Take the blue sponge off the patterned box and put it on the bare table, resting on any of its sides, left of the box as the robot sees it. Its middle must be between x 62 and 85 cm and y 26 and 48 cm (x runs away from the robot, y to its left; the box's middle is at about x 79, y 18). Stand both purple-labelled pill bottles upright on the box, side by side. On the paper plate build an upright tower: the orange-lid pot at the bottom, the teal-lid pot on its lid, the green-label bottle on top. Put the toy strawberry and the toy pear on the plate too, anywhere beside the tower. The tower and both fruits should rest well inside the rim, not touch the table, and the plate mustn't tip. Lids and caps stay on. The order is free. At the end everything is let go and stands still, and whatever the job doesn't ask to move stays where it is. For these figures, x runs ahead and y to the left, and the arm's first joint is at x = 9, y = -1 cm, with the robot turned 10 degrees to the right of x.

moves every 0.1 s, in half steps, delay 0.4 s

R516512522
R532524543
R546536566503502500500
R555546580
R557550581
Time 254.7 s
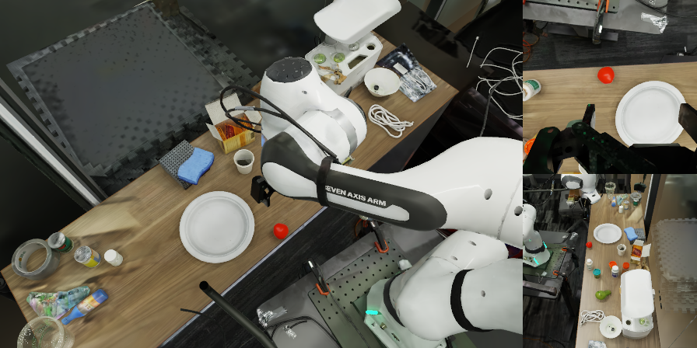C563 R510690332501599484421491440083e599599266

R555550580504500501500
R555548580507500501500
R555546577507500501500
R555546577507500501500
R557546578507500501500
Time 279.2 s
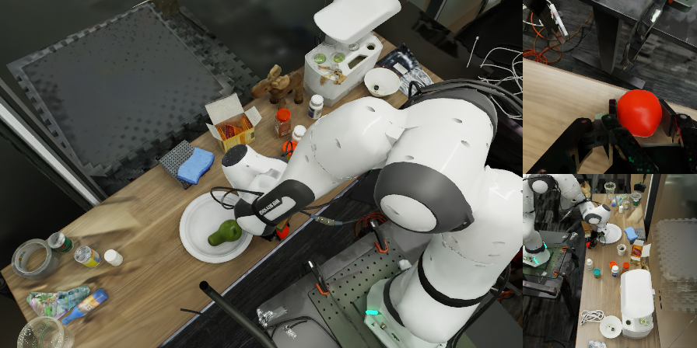C563 R513757333535591477445500416041e558606308

R420424497
R413432496497506503490
R408446497496506502490
R403456499496506502490
R397470500497506500490
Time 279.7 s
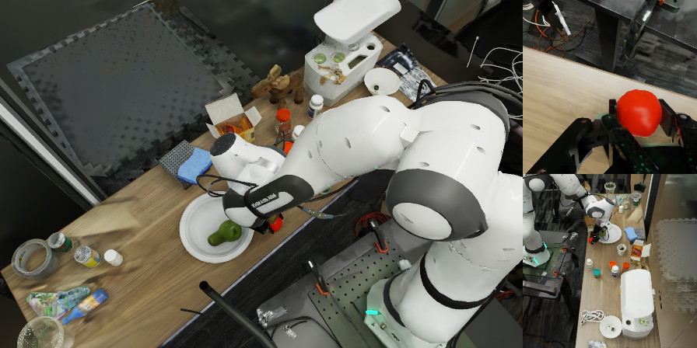C563 R506745336535591479446501416041e559605306

R392482499496506499490
R388496498494506500490
R387506500493506499490
R385518501493506499490
R385524501493508499490
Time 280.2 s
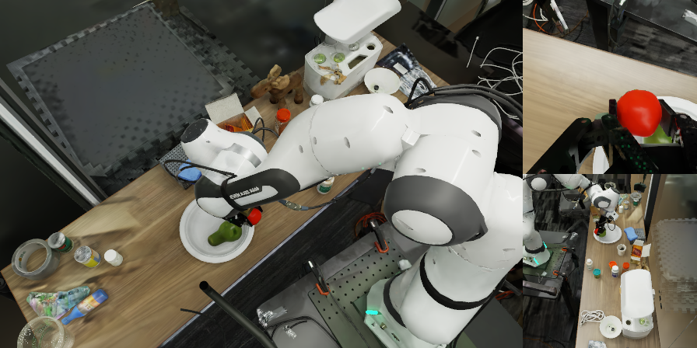C563 R490735337534592479444502417041e556606306

R388538501494508500490
R392550499496506499490
R405564500496506499490
R421570500494504498490
R441562502496504499490
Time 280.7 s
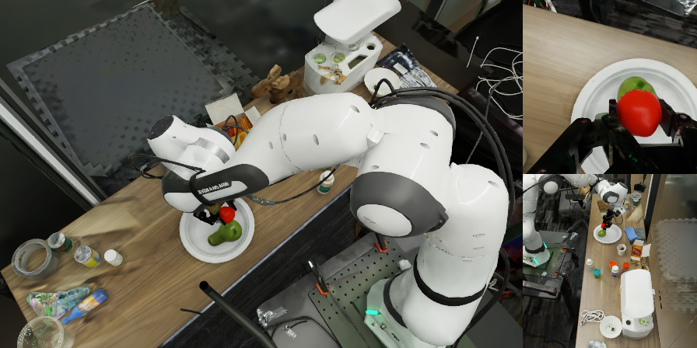C563 R473736338533592478442501419041e546614311

R458558503
R469552505
R476544506
R479540506
R480536504
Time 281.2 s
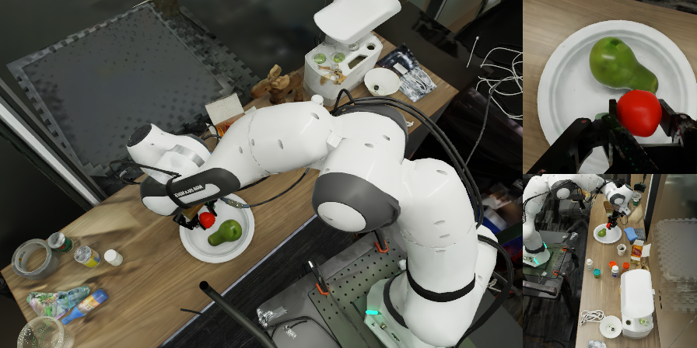C563 R461746337533591475440500420041e536624315

R480534504
R480526504
R482526506
R483528507
R485530505
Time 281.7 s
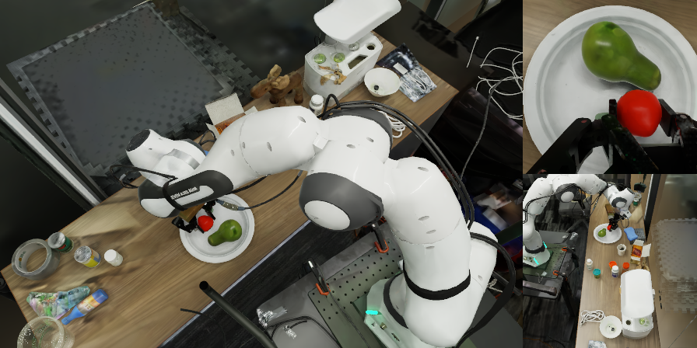C563 R459752337534590474440500420041e533628318

R485528505
R485524505
R485518505
R485514505
R486512507
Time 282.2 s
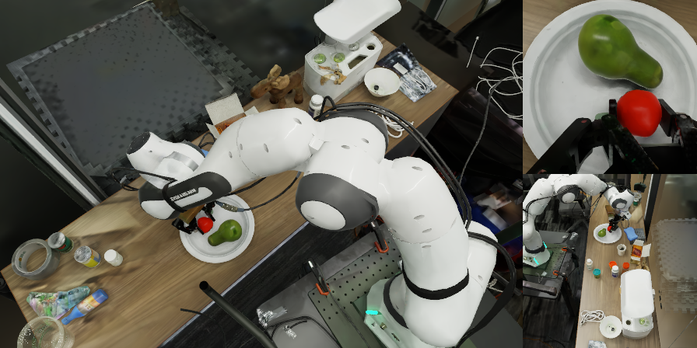C563 R459755337534590474440500420041e532630318

R488512505
R493510502
R496506502
hold
hold
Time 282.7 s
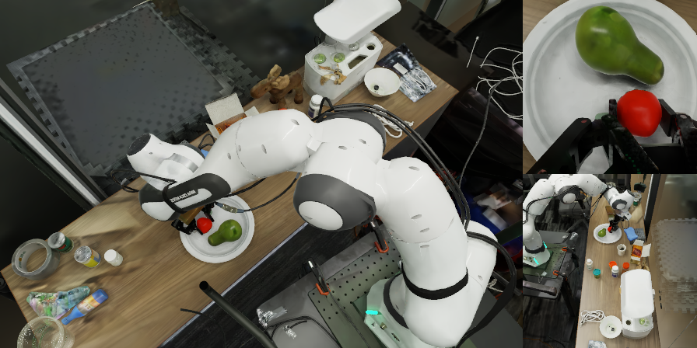C563 R458756338533591475440500420041e531631318

hold
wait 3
R503498500500500500524
R503498500500500500524
R503498500500500500524
R503498500500500500517
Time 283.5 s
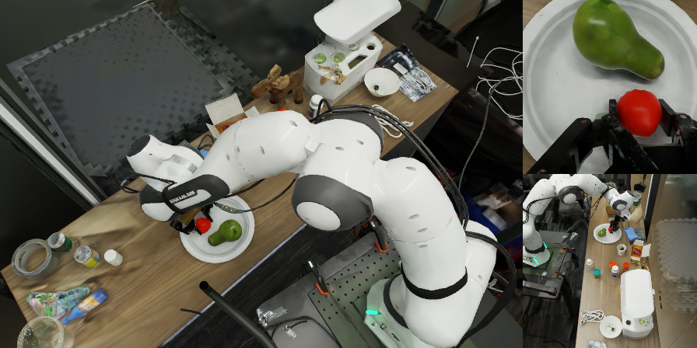C563 R457757338532591475439500420041e531632318

R503484500500500500520
R504468501500500500512
R509444505500500500511
R515422507
R531408516501508498500
